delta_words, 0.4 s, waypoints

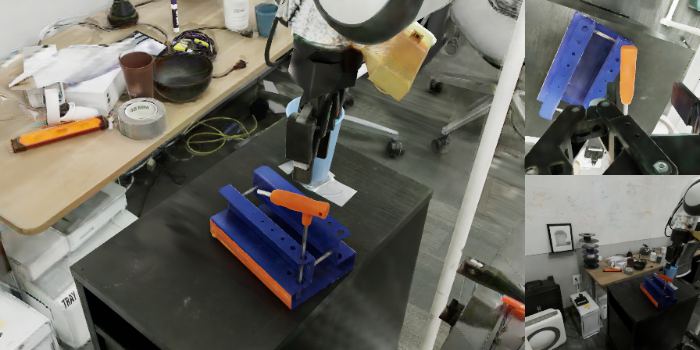R 57 499 599, -7 99 -8, -39 -10 -92, 56. Camera 735, 0 65 76, 100 0 0

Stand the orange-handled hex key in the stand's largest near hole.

done
